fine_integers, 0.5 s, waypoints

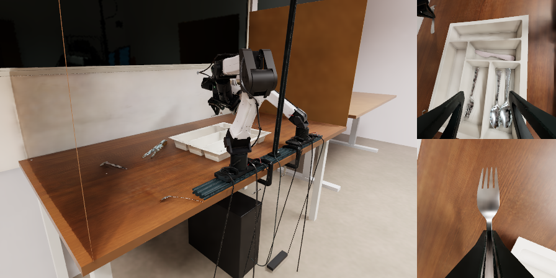R 528 -179 101, 21 -22 -95, -91 -40 -11, 9. L 208 76 201, 30 -55 -78, -95 -19 -24, 61. Camera -530 913 428, 69 -66 -31, -69 -72 0
52787,-17879,10083,25301,-16771,4707,854,20773,7633,20089,20643,-18414,9285,6101

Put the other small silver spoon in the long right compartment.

48166,-14553,15705,26858,-17980,2894,0,20520,7613,20712,18913,-17119,10905,6184
